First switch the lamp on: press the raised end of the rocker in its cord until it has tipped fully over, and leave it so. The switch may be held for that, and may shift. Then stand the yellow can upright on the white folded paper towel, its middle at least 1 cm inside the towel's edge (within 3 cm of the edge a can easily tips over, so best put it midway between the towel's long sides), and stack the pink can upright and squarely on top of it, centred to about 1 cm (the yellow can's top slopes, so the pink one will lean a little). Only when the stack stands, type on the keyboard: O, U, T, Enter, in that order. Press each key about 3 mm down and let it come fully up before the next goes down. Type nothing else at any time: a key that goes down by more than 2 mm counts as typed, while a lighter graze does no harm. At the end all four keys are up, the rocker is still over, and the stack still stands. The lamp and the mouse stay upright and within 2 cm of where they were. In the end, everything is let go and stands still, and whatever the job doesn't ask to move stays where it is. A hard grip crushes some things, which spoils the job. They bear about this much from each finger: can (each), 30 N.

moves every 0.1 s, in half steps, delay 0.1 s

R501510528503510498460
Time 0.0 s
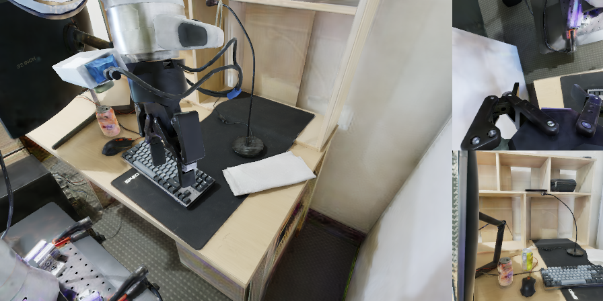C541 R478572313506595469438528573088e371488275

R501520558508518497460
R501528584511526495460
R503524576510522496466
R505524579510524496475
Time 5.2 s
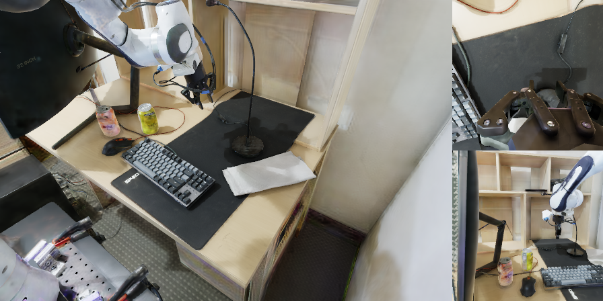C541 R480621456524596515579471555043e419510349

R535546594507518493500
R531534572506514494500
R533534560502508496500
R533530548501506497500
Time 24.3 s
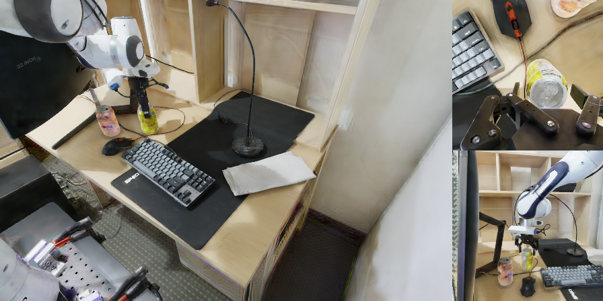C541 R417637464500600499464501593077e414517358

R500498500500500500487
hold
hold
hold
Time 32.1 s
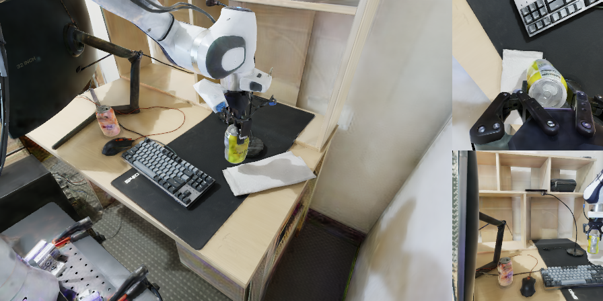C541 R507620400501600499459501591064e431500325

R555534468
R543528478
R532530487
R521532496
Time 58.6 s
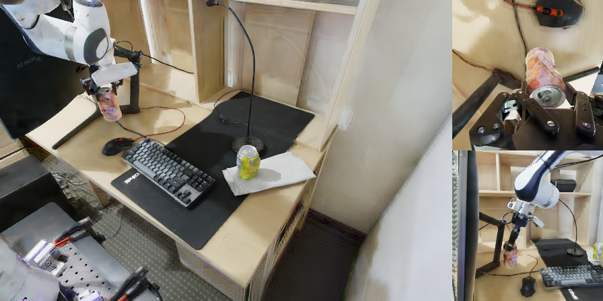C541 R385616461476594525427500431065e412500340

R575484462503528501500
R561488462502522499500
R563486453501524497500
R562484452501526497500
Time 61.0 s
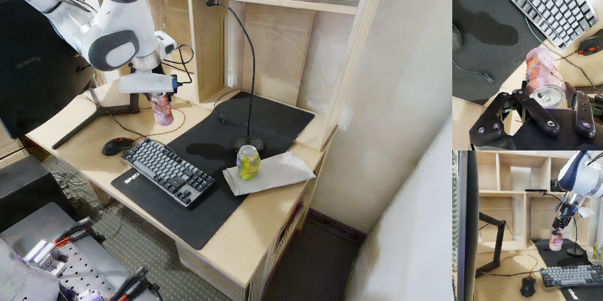C541 R444603433499591541400499501065e402486316

R572478457501534502500
R554484466501526502500
R556482465501528502500
R558482464501530502500
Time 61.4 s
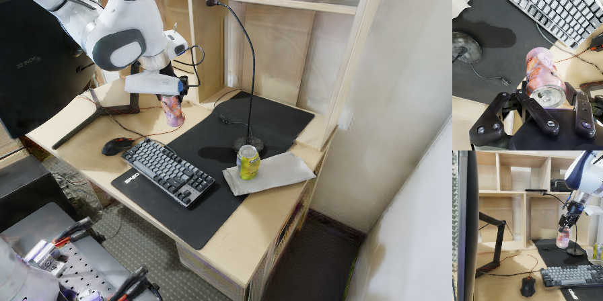C541 R455601428504591542401498514065e401486314

R569480459501534502500
R551484468501526502500
R554486466501528502500
R559486463501532502500
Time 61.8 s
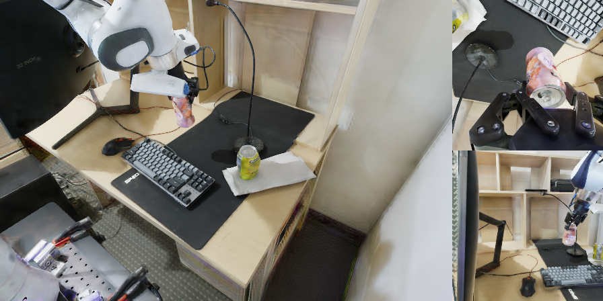C541 R464598423509590542404497527065e400485312

R568486458501534502500
R576486452500534500500
R581488452498532501500
R577490454498528501500
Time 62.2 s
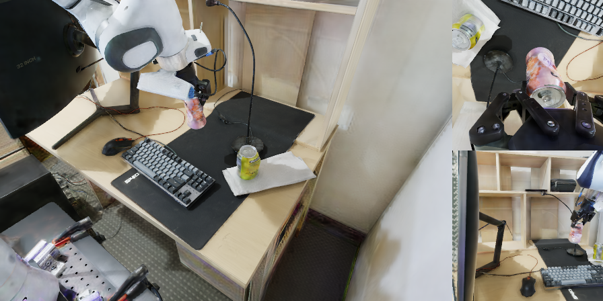C541 R476596417515590542410496543065e401485311

R578490456498520501500
R581490459497512499500
R583490460
R561494476
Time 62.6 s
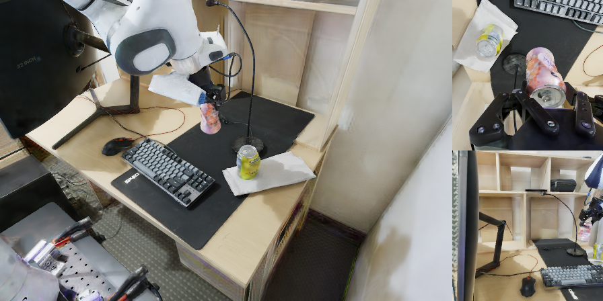C541 R489594408521589540414496552065e402485310

R561500476
R565506476498496504500
R577508468498494504500
R560510479497496507500
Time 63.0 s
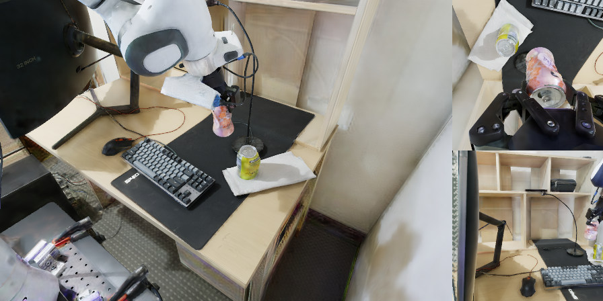C541 R497593402522589540414498552065e404485309

R564512481498496508500
R561512485500496507500
R563512484500496507500
R560512483500496507500
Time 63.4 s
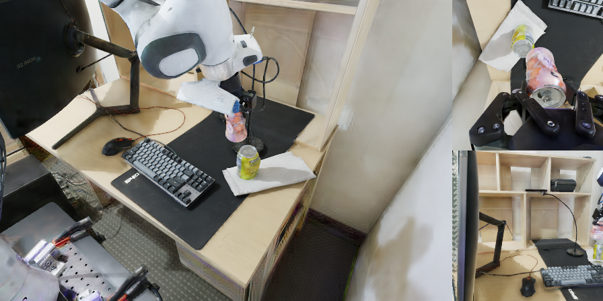C541 R507594397522589539415498552065e408486309

R541512493500496507500
R531520500500496507500
R522526505499496506500
R519530504499496506500
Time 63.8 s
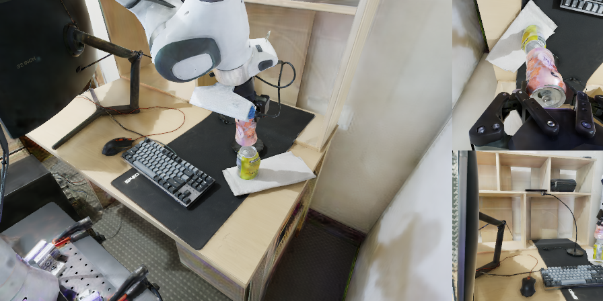C541 R512596394521590539414498552065e412487310

R519528504499496506500
R518528505
R515526509
R514528510
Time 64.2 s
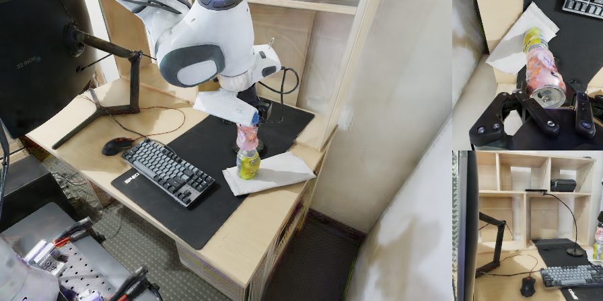C541 R513599393520590539414497551065e415488310

R512528511
R512524511
R513520513
R512514511
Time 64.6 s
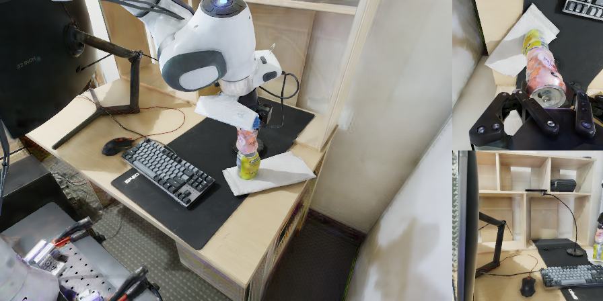C541 R513601393519590539414497551065e416488310

R512510511
R512508511
R512508511
R510508512
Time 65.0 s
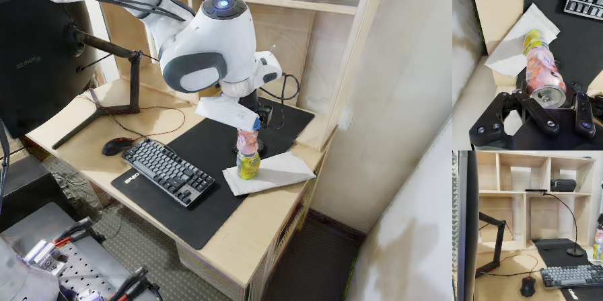C541 R514601394519590539414497551065e417489311

R508508509
R503506505
hold
hold
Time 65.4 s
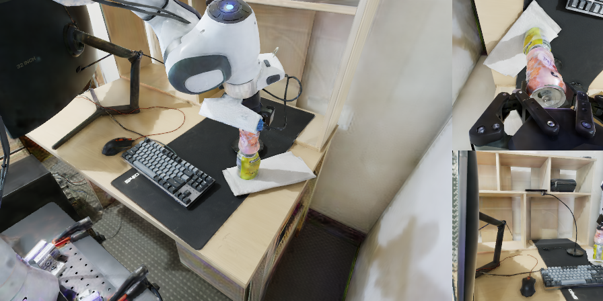C541 R515602395518590539414496550065e419489311

R497496499
R497496499
R496498498
R498498497
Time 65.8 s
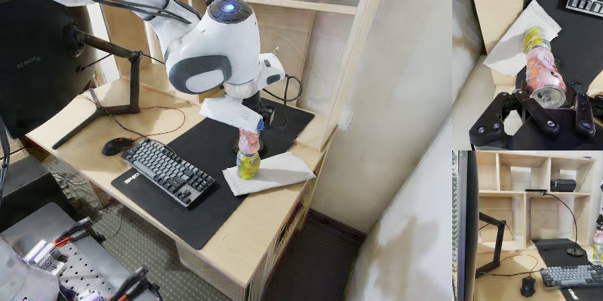C541 R515602395519590539414496550065e419489311

R498498497
R498498497
R498498497
R496498498
R496498498
R496498498
R498498497
R498498497
R498500497
R496500498
R496502498
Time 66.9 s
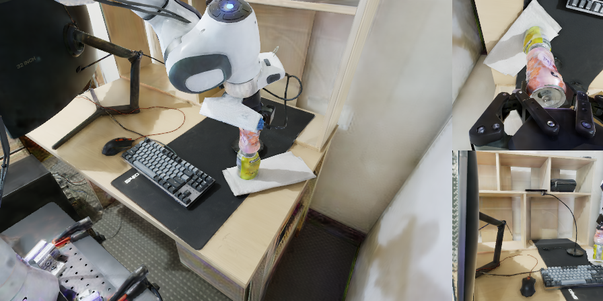C541 R515602395519590539414496550065e419489311

R496502498
R496508498
R496514498
R496514498
R498510501
R501508502
R502506503
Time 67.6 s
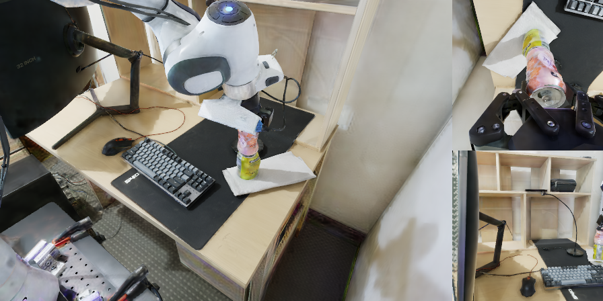C541 R514603394518590539414496550065e419489311

R504504502
R504504502
R504504502
R504504502
R502504503
R502504503
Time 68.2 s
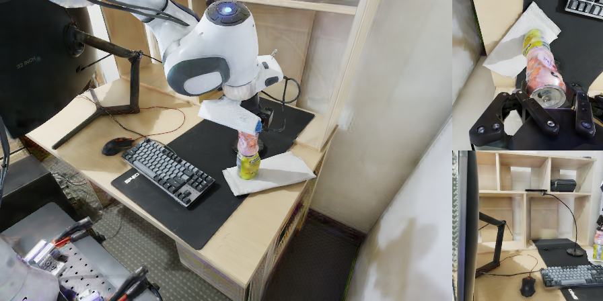C541 R514603394519590539414496550065e419489311

R502504503
R502502503
hold
hold
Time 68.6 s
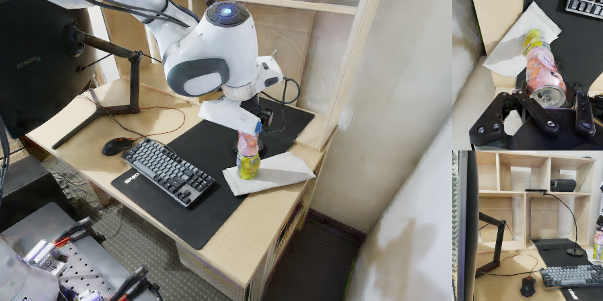C541 R514604394519590539414496550065e419489312

hold
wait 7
R502500503502500499524
R501500502500500500524
R501500502500500500522
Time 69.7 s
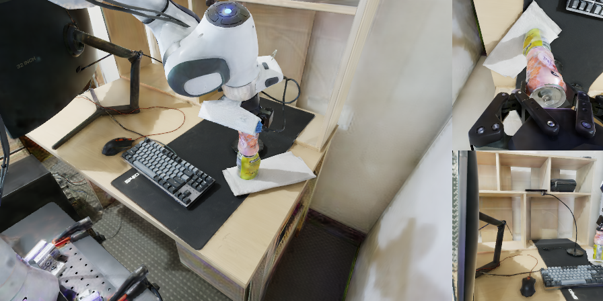C541 R514604395519590539414496550076e419490312

R500500500501500502512
hold
hold
hold
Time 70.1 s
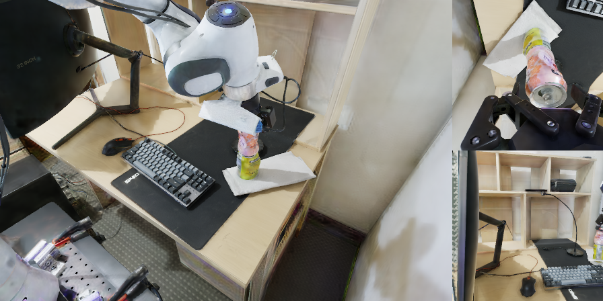C541 R514604395519590539414496550088e419490312

hold
hold
hold
hold
hold
